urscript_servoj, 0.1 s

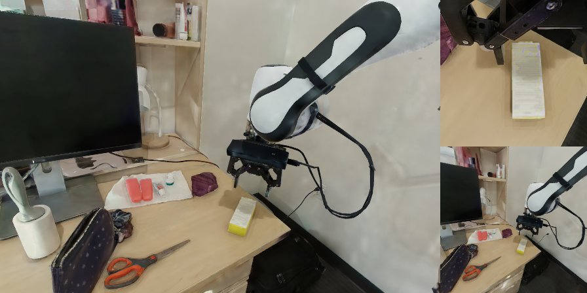R joints -3 23 -2 -120 2 143 61, 583 -55 115, -1 1 -100, -92 -39 0, 83. Camera 307 412 500, 60 -68 -43, -72 -69 9
servoj([-0.0587, 0.4035, -0.0391, -2.0914, 0.0308, 2.5043, 1.0635])
rq_move(0)

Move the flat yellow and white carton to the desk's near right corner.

servoj([-0.0461, 0.4140, -0.0486, -2.0824, 0.0226, 2.5122, 1.0691])
rq_move(1)
